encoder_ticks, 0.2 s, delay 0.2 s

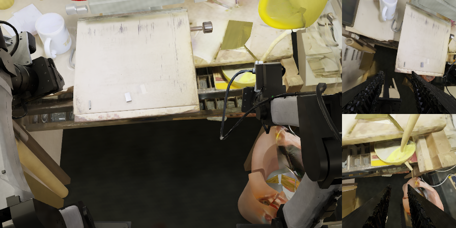R joints 7 101 40 7 5 8, 386 -202 -3, 60 -3 -80, -5 -100 0, 36. L joints 21 73 78 -71 16 -1, 273 288 235, 46 -11 -88, 26 -93 25, 58. Camera -114 7 854, 46 3 -89, 2 -100 -2
2123,3194,2508,2127,2106,2135,36,2288,2876,2938,1235,2229,2031,58

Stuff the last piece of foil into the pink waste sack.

2193,3273,2635,2140,2209,2205,36,2288,2876,2938,1235,2229,2031,60
